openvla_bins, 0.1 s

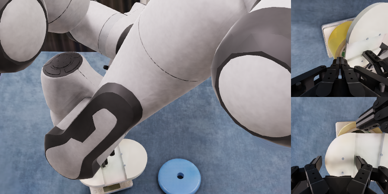R -138 161 856, 0 66 75, 96 -20 17, 69. L -111 94 911, -37 89 26, 24 36 -90, 1. Camera 835, 0 -66 -75

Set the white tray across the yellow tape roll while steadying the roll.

128 128 128 128 128 128 208 128 126 127 128 128 128 1
